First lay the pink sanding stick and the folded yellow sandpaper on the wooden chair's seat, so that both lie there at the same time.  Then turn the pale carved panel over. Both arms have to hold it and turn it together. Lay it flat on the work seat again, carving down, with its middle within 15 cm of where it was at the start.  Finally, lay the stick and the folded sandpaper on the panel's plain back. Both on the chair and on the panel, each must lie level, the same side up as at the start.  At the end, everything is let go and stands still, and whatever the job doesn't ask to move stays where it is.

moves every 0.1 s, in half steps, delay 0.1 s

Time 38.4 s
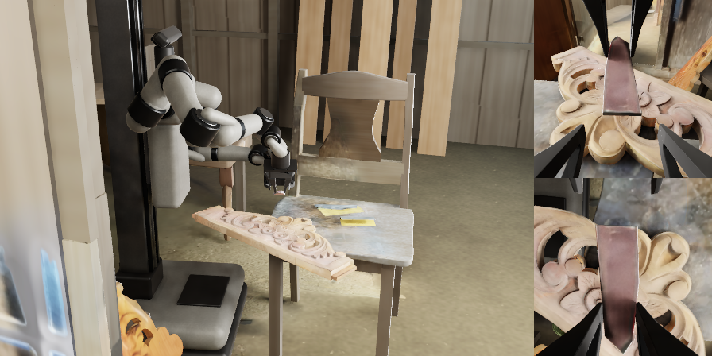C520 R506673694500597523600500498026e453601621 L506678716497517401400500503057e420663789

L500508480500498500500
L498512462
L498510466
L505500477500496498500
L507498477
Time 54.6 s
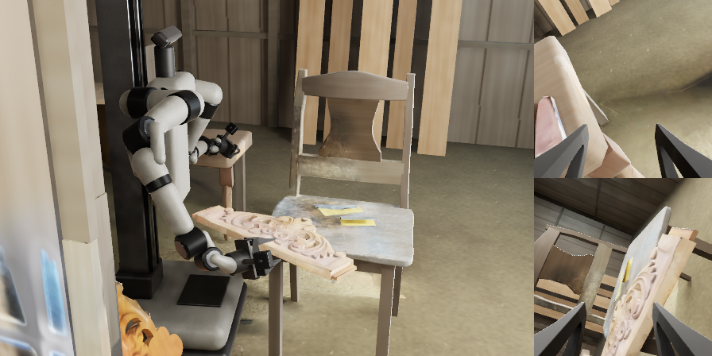C520 R502678604582500557522593469053e420603607 L465702899557534575566536434053e419666778

L534512466513534513500
L534512462513534511500
L532510460513534511500
L533512456513534511500
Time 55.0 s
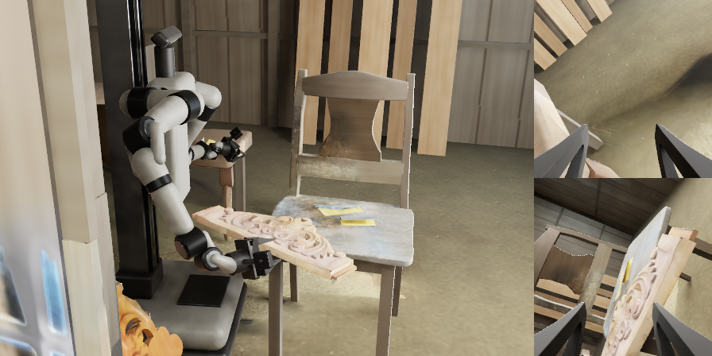C520 R502678604582500557522593469053e420603607 L473703892571531563547547425053e414666779

L533512454513534509500
L531512450511536509500
L528512448511536509500
L528510448511536507500
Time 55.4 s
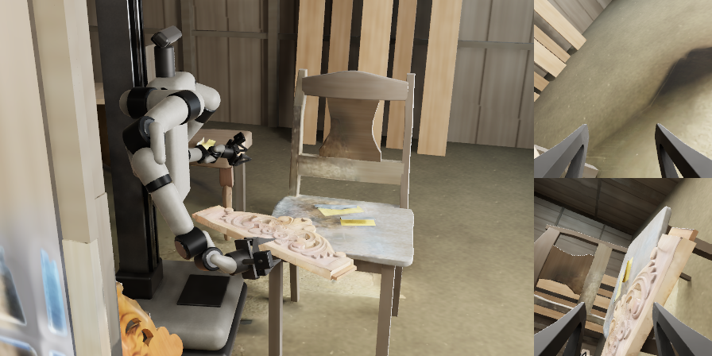C520 R502678604582500557522593469053e420603607 L480704882583528547526556421053e410665781

L530510444511536507500
L528508443511536507500
L526508441509538505500
L523510439509538505500
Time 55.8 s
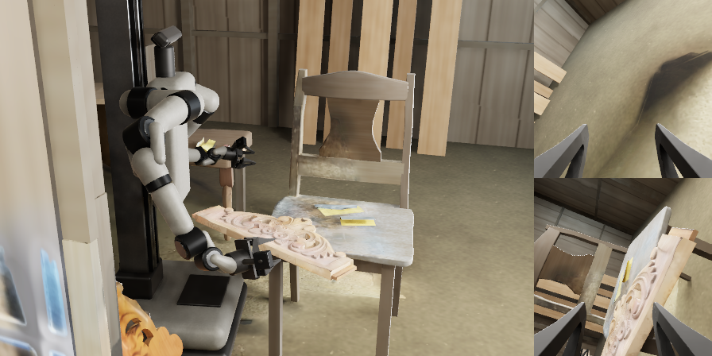C520 R502678604582500557522593469053e420603607 L486705870592528526503563422053e408663784

L521506439509536505500
L521504437506536503500
L519506435504536504500
L515506436504536504500
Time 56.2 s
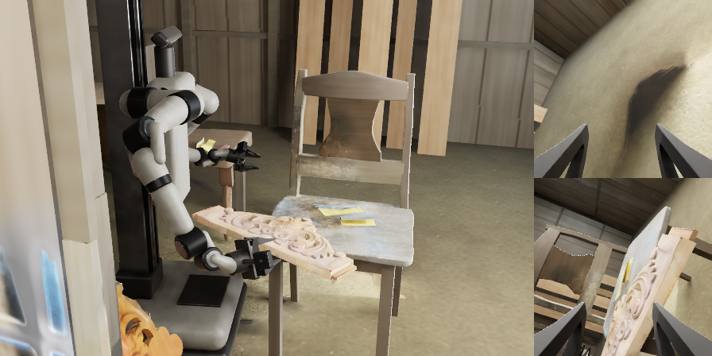C520 R502678604582500557522593469053e420603607 L491705857596528504483567427053e407661788

L515504436504536504500
L513504434504536504500
L513504434502536502500
L508506433500536502500e512494515
